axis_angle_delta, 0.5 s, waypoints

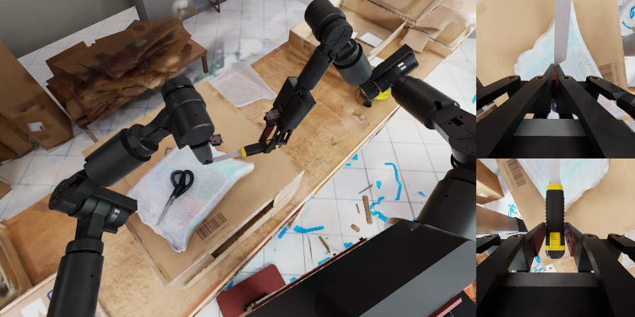R 379 -139 455, 6 33 -94, 99 -17 0, 34. L 418 39 434, 15 -12 -98, -98 14 -16, 0. Camera 28 137 1110, 45 -23 -86, -46 -89 0

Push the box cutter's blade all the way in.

right position: 0.0 -0.1 0.0; rotation: 0.30 0.63 -0.72 0.3; gripper: 2.8
left position: -0.5 -2.9 0.0; rotation: -0.94 0.34 -0.07 0.5
